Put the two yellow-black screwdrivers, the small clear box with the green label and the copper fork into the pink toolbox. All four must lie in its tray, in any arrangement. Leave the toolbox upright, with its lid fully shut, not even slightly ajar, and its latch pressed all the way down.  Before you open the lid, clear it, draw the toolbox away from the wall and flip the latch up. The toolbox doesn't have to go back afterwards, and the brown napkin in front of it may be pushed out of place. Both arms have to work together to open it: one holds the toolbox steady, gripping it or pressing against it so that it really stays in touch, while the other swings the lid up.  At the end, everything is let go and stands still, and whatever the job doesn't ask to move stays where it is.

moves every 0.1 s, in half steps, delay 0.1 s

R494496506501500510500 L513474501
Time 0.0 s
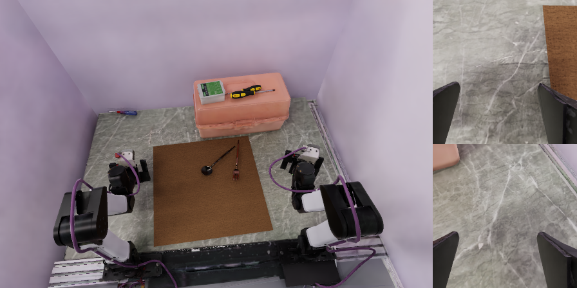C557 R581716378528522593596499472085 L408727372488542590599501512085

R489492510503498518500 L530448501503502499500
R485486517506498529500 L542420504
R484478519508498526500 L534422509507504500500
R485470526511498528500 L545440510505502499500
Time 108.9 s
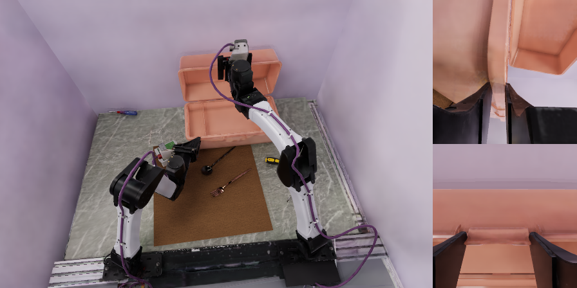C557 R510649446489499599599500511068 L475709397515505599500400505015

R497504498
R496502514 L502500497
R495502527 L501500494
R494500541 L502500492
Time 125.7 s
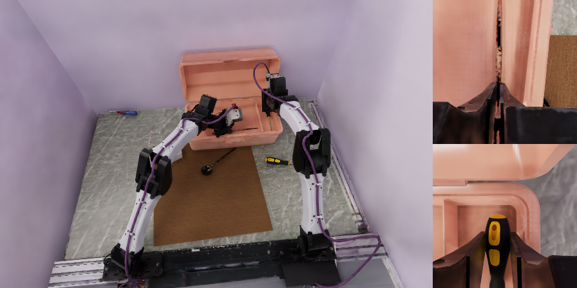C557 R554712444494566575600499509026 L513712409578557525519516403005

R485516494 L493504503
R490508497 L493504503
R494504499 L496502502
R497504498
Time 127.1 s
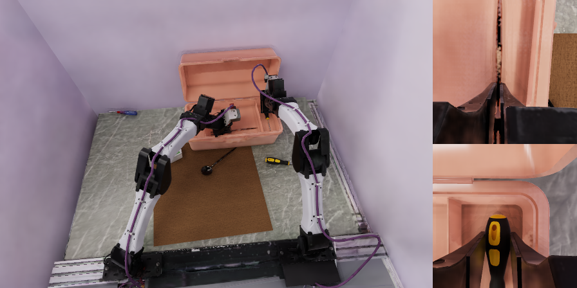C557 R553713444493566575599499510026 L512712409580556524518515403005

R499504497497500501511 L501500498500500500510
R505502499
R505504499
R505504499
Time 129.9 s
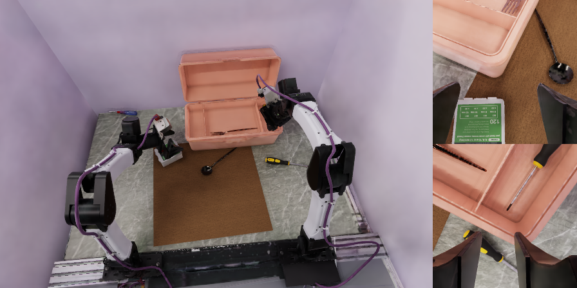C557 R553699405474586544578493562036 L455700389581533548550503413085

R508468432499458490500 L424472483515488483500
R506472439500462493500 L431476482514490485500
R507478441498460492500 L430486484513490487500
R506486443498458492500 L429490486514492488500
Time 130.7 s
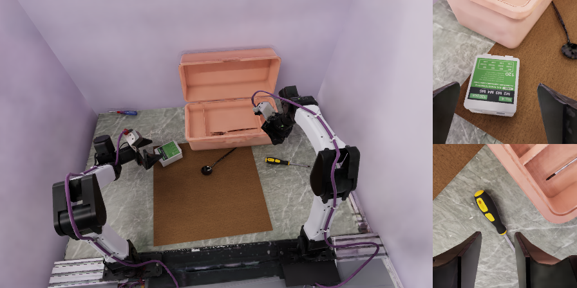C557 R555703390472593523554495584036 L434705383578520559560501420085

R503522472500460493507 L461542495504496493500
R502534478500462496507 L476538502505498496500
R501542482499462495505 L481538505507498497500
R498546487499464495500 L484536504
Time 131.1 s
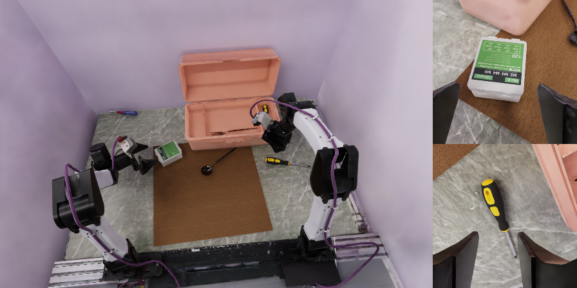C557 R557709385473595514540498592043 L429712381578517560561500421085

R497542498502468497500 L484524507
R495536504504474498500 L488512509
R494528506504478498500 L490506508
R493520508505480499500 L491506507
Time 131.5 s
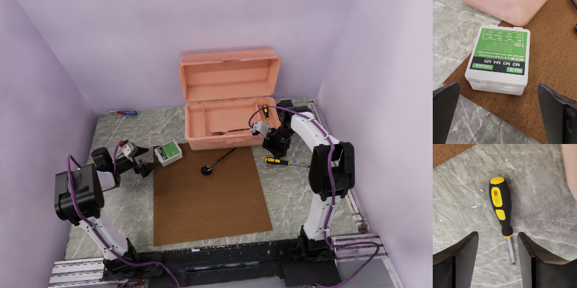C557 R557716382474596507529501596043 L428718381578516561562500421085

R494518506505482499500 L491508504
R495516504505484499500 L491508504
R495516504504484498500 L491510504
R495516504504486498500 L491510504
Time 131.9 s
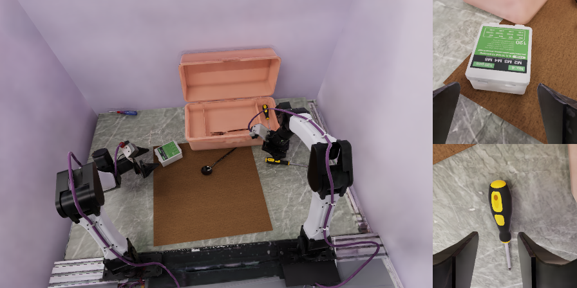C557 R557720382474596505523502597043 L428719382578516561562501421085

R495512504504486498500 L491508504
R495506504505490499500 L491502504
R497500505505492499500 L492500502
R497498505507494500500 L492498502
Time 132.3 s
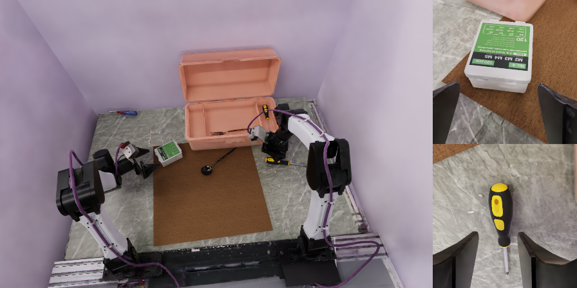C557 R557722382474597503520503598043 L428721382578515561562501421085

R497496505505494499500 L492498502
R497496505505494499500 L492498502
R498494503505494499500 L492498502
R498494503505496499500 L493498503
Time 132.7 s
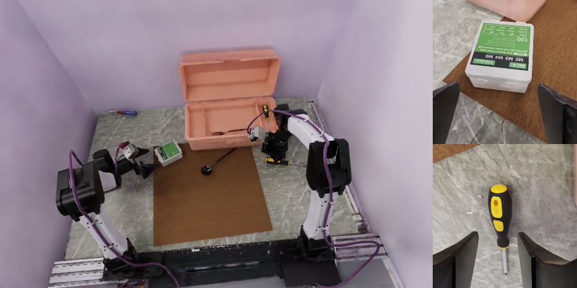C557 R557722382474597503519502598043 L427721382577515561562501422085

R499494502 L496498502
R501492503
R501490503
R501490503
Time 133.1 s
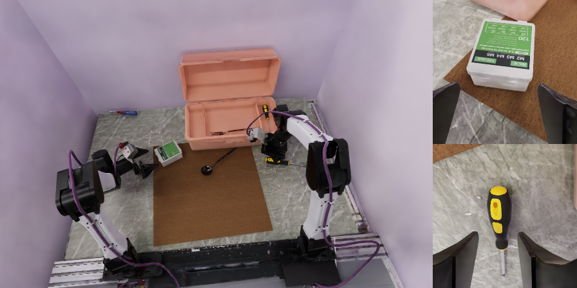C557 R557723383475597503517501599043 L427721382577515562563500422085

R499490502
R500490500
R500492500
R500494500
hold
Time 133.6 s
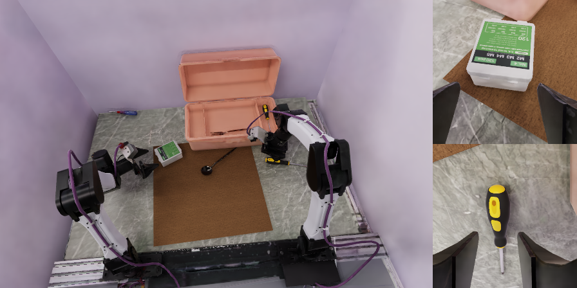C557 R557722383475597505517499599043 L427721382577515562563500422085

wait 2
R498524499497498501500 L501512505
R497540498 L504524505
R495552497497496501500 L506532506
R493554500497494501500 L509530505
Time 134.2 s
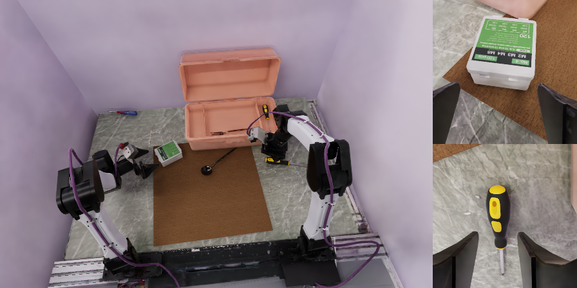C557 R557723382475597505517499599043 L427723382577515562563499422085

R491550507 L509522508
R490548508 L509518508
R491548504 L509516508
R493548500 L508516507
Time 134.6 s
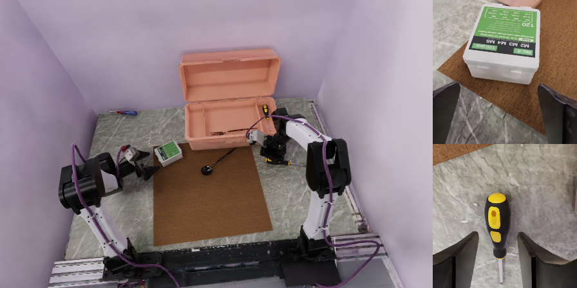C557 R556727383475597506516498599043 L427728382577515562563499422085

R491544499 L509514508
R493544500 L509516508
R491542499 L511514509
R494536499 L509508508
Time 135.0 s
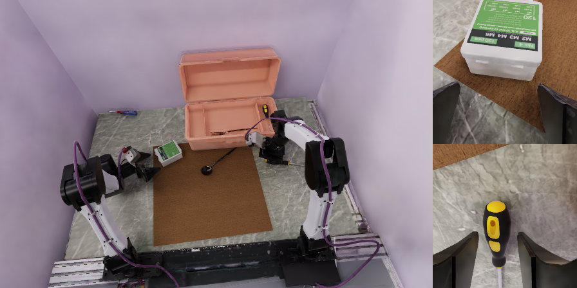C557 R556730383475597506515498599043 L427730382577515562563499422085

R495532497 L509502508
R498528496 L507498509
R498526496 L507498509
R497526493 L508498507
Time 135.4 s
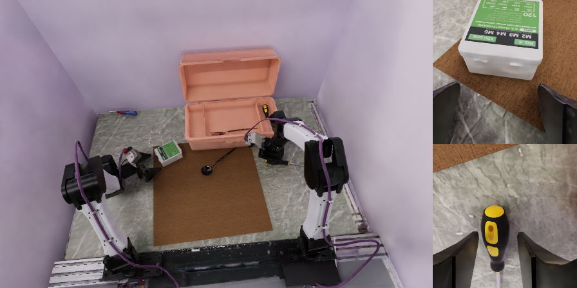C557 R555731384475596506515497599043 L427731383577515562563499422085

R497526493493500500500 L508500507
R499524495 L506500506
R498514496 L501500505
R497504498 L498500503
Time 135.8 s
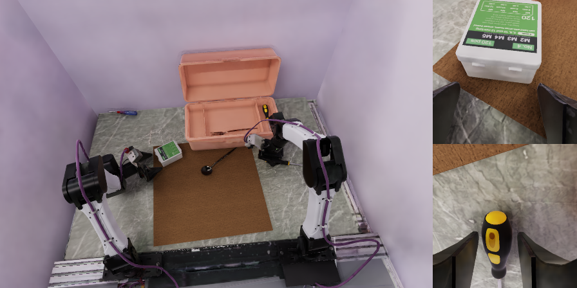C557 R555734383475597504514500599043 L428731383578515561562500422085

hold
hold
hold
hold
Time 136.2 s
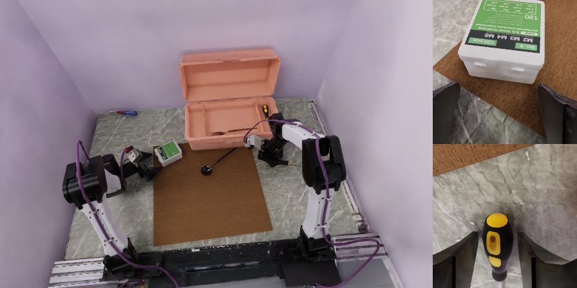C557 R555735383475597503514500599043 L428731383577515562563500422085

hold
R498498499502500501460
R498500499502500501460
R498500499502500501469
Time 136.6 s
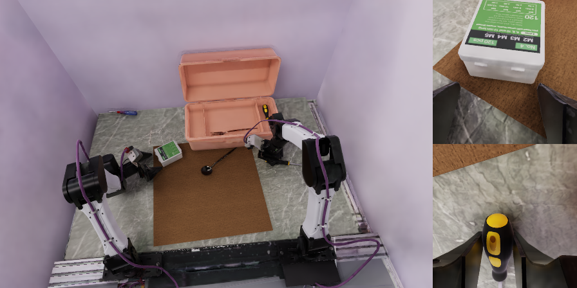C557 R555735383475597503514500599031 L428731383577515562563500422085

R500500500502500501470
R500470500501510503470
R500440500501520505470
R496418502500534507490
R495398509504546509490
R494390518506554510490
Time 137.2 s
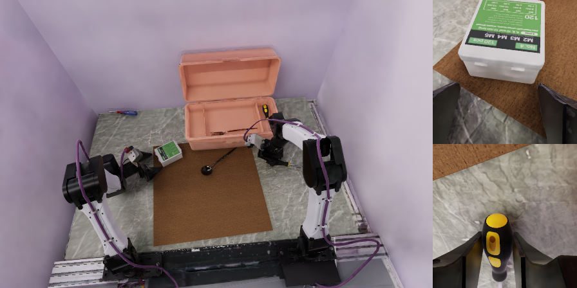C557 R555732382474597503521502598031 L428731383577515562563500422085

R495394520507560511490
R494408518505562512490
R495416516503564511490
R495420516503564511490
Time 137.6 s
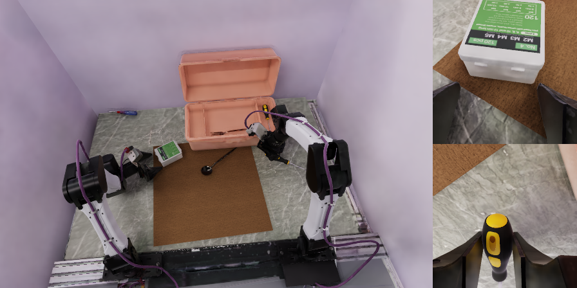C557 R553723383472595511544503590031 L428731383577515562563500422085

R496416519505564512490
R498414522507564511490
R499412525507564511490
R499412525508564510490
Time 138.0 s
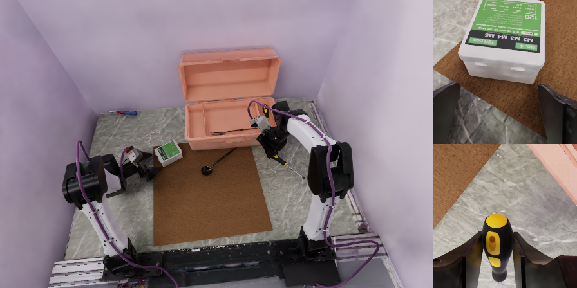C557 R551717383471594516566508575031 L428731383577515562563500422085

R501414526507564509490
R504416525508566507490
R505418526508566507490
R504420528509566505490
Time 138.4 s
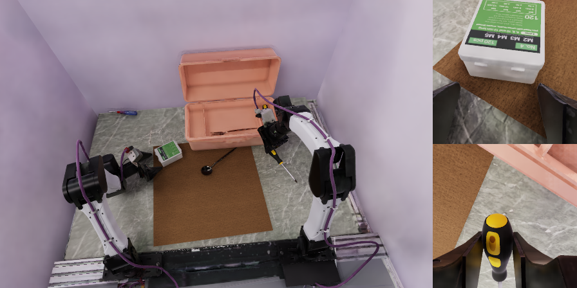C557 R549711385472593522583512554031 L428731383577515562563500422085

R503420530510566506490
R501422533510566506490
R499424532510566506490
R499424537510564506490 L504500500
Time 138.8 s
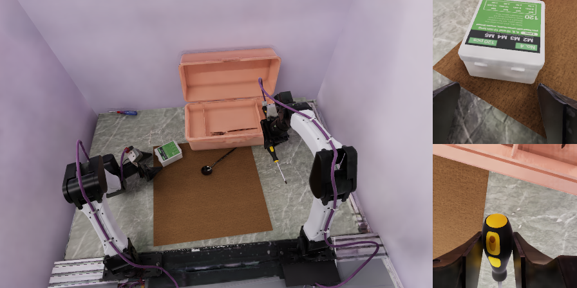C557 R549706387476593528594516529031 L428731383577515562563500422085

R498428538510564506490 L510500503
R499434541510566506490 L512498507
R499442541510566506490 L516500507499500497500
R498452543509566505490 L517500510
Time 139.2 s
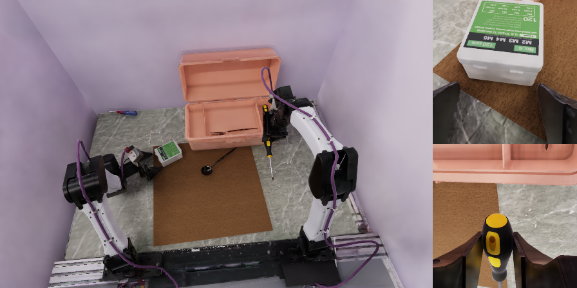C557 R546700390480592534598520503031 L429731384577515562562500422085

R497458547507566504490 L513502513
R499464553507566504490 L508506510
R500472556504566505490 L502510508
R501480554504568505490 L497512510497496501500
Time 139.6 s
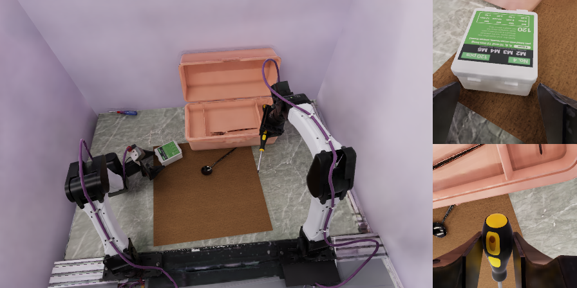C557 R544697395486591539594524477031 L431729384578513561561501421085

R501480557504568505490 L495512513497496501500
R500480558505568503490 L494512515497496501500
R499480560505566503490 L493514516496496500500
R501484561505566503490 L495516513496496500500
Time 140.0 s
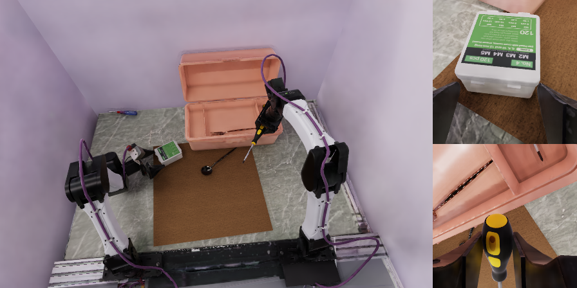C557 R541697401493591540584527452031 L431729385578513561561502421085

R502486559505568503490 L496520507493496500500
R503488558505568503490 L500522507491496499500
R503488558505568503490 L507522509491498499500
R503490558505568503490 L509520512493498500500
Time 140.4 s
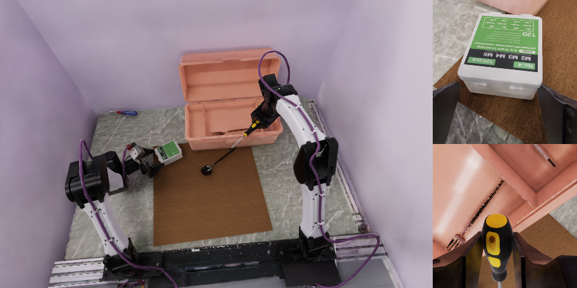C557 R538698408500592539567529431031 L431728386578513561561502421085

R504494556504568500490 L512520514493498500500
R507510555504566500490 L512524512491502499500
R509526552503566499490 L508524510491504499500
R515542537501552498490 L505526508489506498500
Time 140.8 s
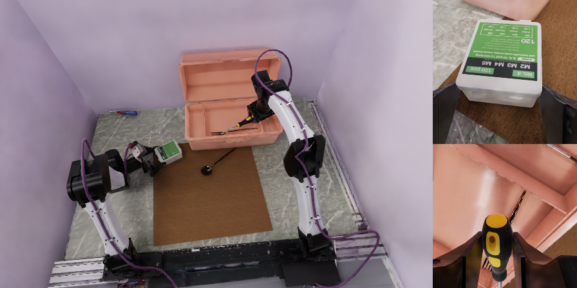C557 R535700417507592538544532416031 L433728388579513560560503420085

R519542527503538495490 L505524503491506499500
R522534518504524493490 L507524500493508500500
R521516519510518492490 L508524498494508499500
R518506525514512492490 L508524498494508499500
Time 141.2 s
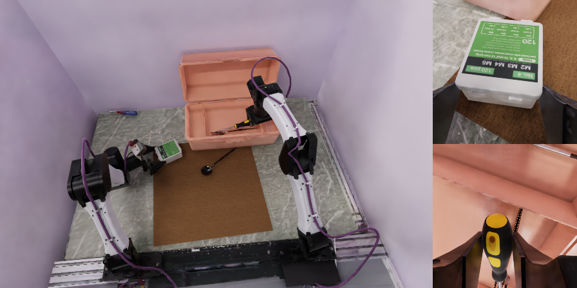C557 R534710418511594532531527409031 L433728389580514558559501419085

R519500527516510493490 L508524498496508500500
R517496526516508493490 L509522496496508500500
R517492526514508492490 L509520496496506500500
R518498525512508491490 L508520498496506500500
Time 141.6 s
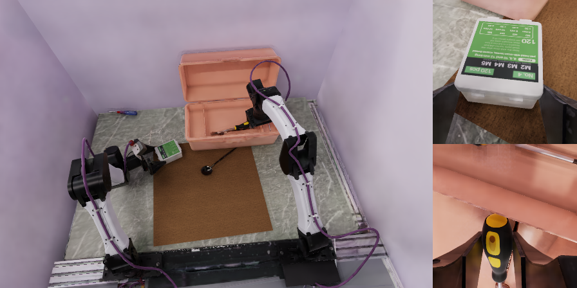C557 R534713419511594533529528409031 L433728389581514556557501418085

R517504522512508491490 L508520498496506500500
R519510518511506490490 L508518498496506500500
R520512517508506491490 L507512497
R521500512506506490490 L504506498
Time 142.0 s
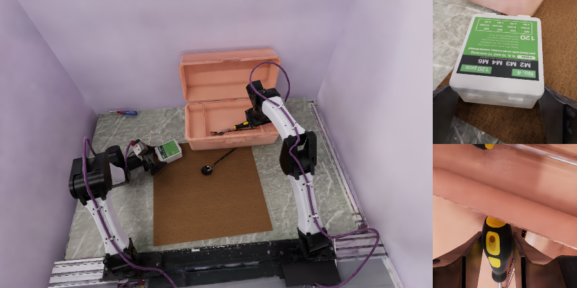C557 R534715420511593535528531409031 L434731389583514554555500416085

R521500512506506490490
R521500512506506490490
R521500512506506490490
R519500511506506490490
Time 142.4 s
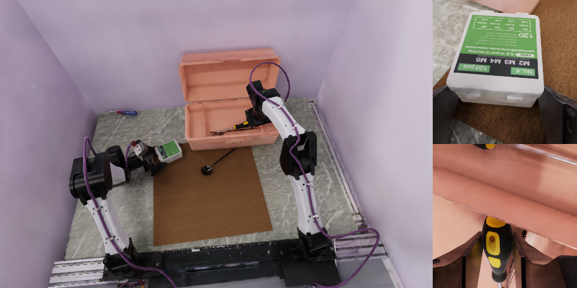C557 R534714421511593535528531409031 L434731389583515554554499416085

R520500510505506491490
R519502507503506490490
R517502503501504494490
R513502501500504496490
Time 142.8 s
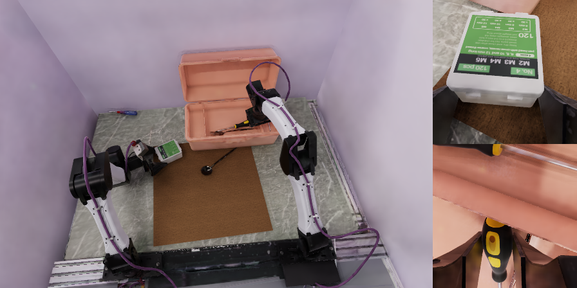C557 R535714422513592538528533410031 L434731389583515554554499416085

R508502498
R508502495
R508502495
R508502495
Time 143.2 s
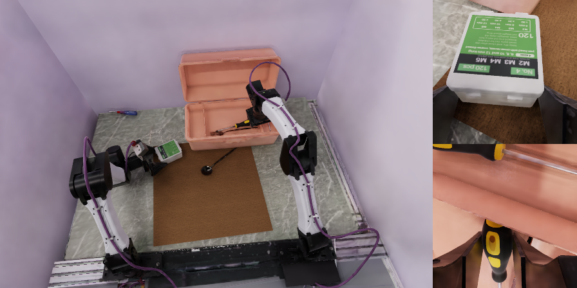C557 R536714423515591538527534410031 L434731389583515554554499416085

R505502496
R503502495
R501502494
R503502495
R503502495
R501502494
R500502496
R500502496
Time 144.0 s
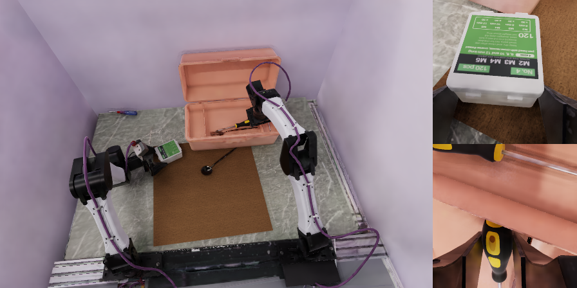C557 R536714423515591538527534410031 L434731389583515553554499416085

hold
hold
R501500498498498499514 L500500500500500500460
R501500498498498499509 L500500500500500500460
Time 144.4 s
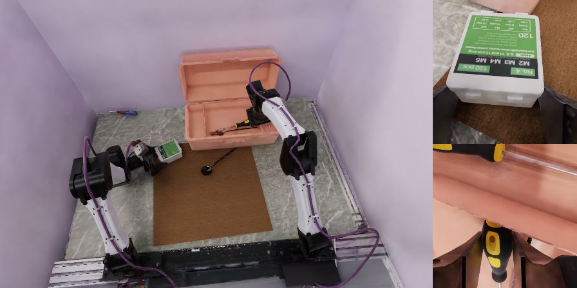C557 R536714423515591538527534410031 L434731389583515553554499416083

R501500498498498499509 L500498500500500500460
R499504495 L500500500500500500460
R499504495 L500500500500500500460
R498504496
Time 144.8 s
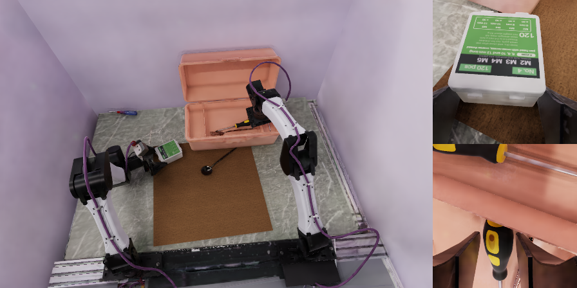C557 R536714423516591539527534410039 L434731389583515553554499416082

R498504496
R498504496
R493476489
R486448480
R487444483
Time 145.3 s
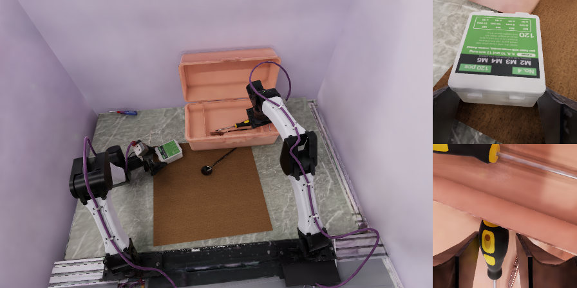C557 R537714420517592536528530409039 L434731389583515553554499416082

R482416491513496501500 L500486500
R477392500523492497500 L498472499
R475394506526492499500 L498472499
R478384517534488497505 L499442497499494502490
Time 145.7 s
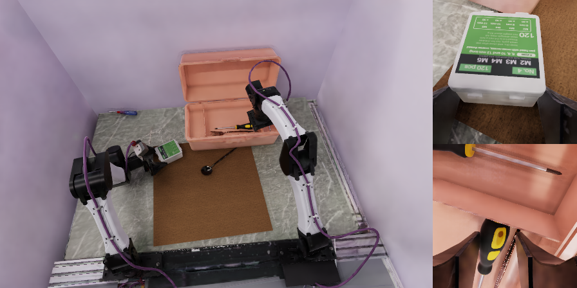C557 R538712415520593530531523408039 L434731389583515553554499416082

R488386523538486495505 L499414495499488502490
R494386529542484492500 L500388493501484503490
R493402531538486495500 L498406492501484503490
R490412536541484494500 L496418491495480501490
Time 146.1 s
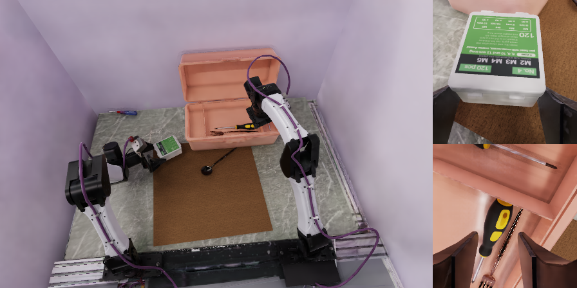C557 R538704414524590537539526412044 L435720389582514555556501417082

R488418539541484494500 L495430488488478500490
R488416539543480491500 L497424482487474499490
R484414542541484497500 L497432486490478501490
R485404545546484497507 L503426490492474502490
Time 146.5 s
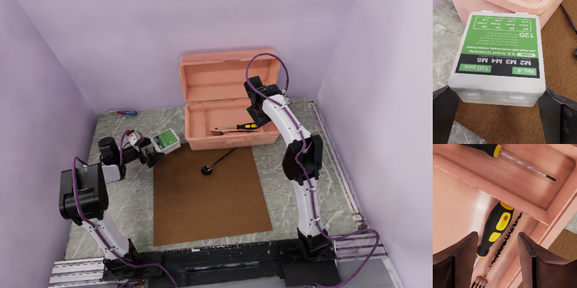C557 R540701415527586543549526417044 L435708388578515561561500421082

R487402546547482495507 L509432496488470500490
R490402545549480492505 L515432498486464501490
R489396547550478490500 L536440510488458500490
R486390550553476489500 L547456523488452500490
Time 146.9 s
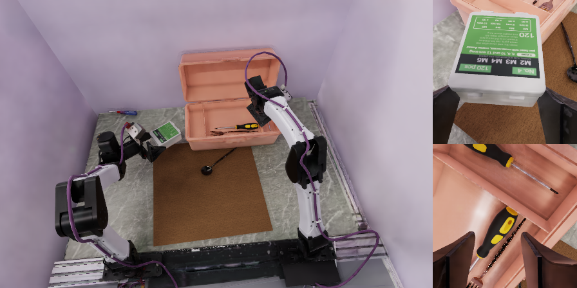C557 R541698416529581552558528423050 L439696388572517567568499427082

R486390550552478491500 L549478531488452500490
R488390548552476491507 L546494539486448501490
R489388547552476491507 L540492547490444501490
R489388547552476491505 L537482555496442502490
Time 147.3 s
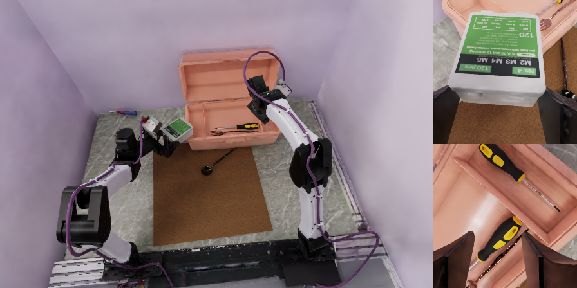C557 R542693418529573562569529434054 L452695390563523574577495437082

R489384547554476491500 L542472562501442503490
R489382547556476492500 L542474567501442503490
R490382545555476493500 L536482565499440502490
R490378545555476493507 L537484564497440501490
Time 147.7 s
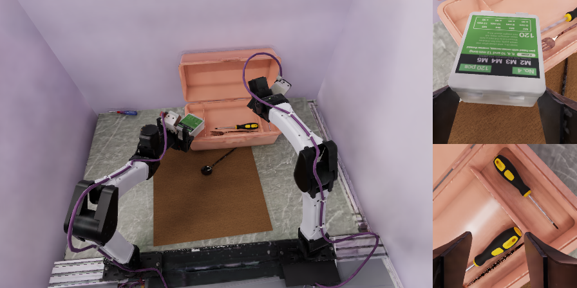C557 R543689420528564572579527445057 L465694396548528583587496451082

R491374546555476493507 L536482561499440502490
R493374543555476493505 L534480560499440502490
R494372541555476493500 L535478558499440502490
R493372540555474493500 L537478555499442502490
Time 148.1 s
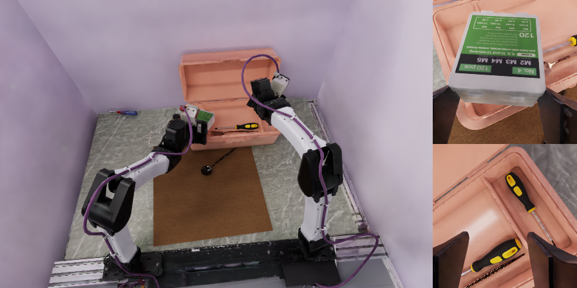C557 R544685423524554580588523458064 L478695403532532589594496467082

R495370539556474496500 L532480552499442502490
R495368539557472494507 L532484547499442502490
R496366537557470494507 L533486545498442503490
R491366534556470496505 L523486539498446503490
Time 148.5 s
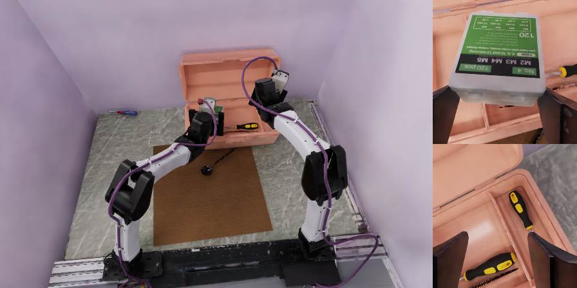C557 R545680425520544587593518469068 L491694411515534593599497485082

R492360533558466493500 L521496538498448503490
R493356531559464491500 L517508534497448505490
R492362525556470496500 L501506529498456503490
R491360523556470496507 L489524519500464504490
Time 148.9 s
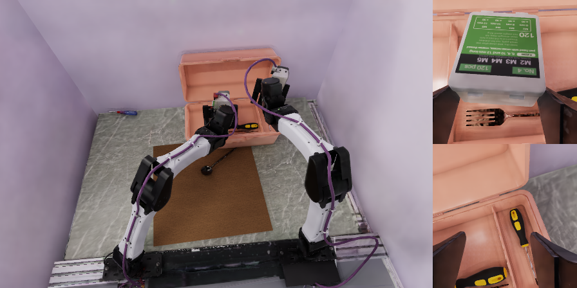C557 R547676429513535593598511483070 L501695418499536593600497502082

R489362519556470496507 L473534507499472506490
R488364516554470495505 L471526513502474504490
R490370513551474500500 L476510516506478501490
R489370510548476501500 L476500516509480501490
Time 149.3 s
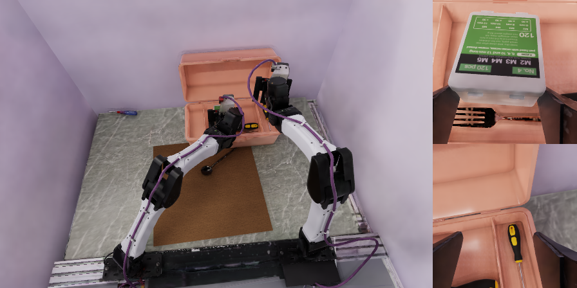C557 R548672431505526596600505493077 L503704418492540591600501509082

R489372507547478503500 L473492514510482499490
R488374505547478503500 L473488514512484500490
R489376503546480504500 L475490515512484500490
R492378502546480504500 L477496514512486500490
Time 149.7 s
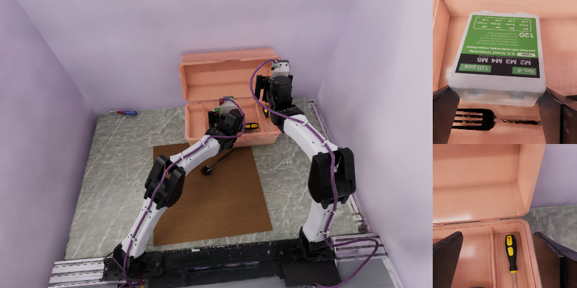C557 R548669433500521598600500500077 L503706419490541591599501510082

R491378499545480503500 L475502515510486499490
R491378499545480503500 L476506513509486501490
R490382497543484507500 L475506511509486501490
R489384496542486508500 L476506509508486502490
